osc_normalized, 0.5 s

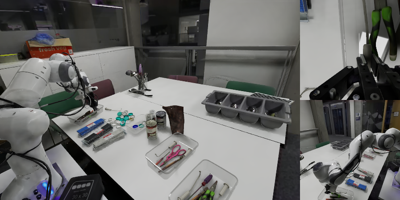R 516 486 42, 6 -25 -97, -23 94 -26, 14. Camera 27 -674 627, 65 64 -41, 68 -73 -7

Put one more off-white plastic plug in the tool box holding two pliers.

[-0.002, 0.008, 0.022, -0.003, -0.004, 0.011, 0.34]
